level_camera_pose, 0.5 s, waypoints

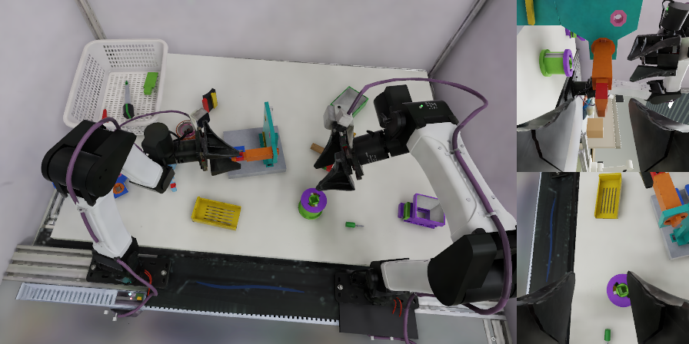R 141 605 311, -88 47 -5, 6 22 97, 57. L -49 686 396, 99 -1 14, -1 -100 0, 57. Camera 829, 1 89 46, 100 -1 0
R535651328412547495506522597057 L488672349599499514499400500057

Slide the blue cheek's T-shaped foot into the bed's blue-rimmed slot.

L486668359597500524503401485057
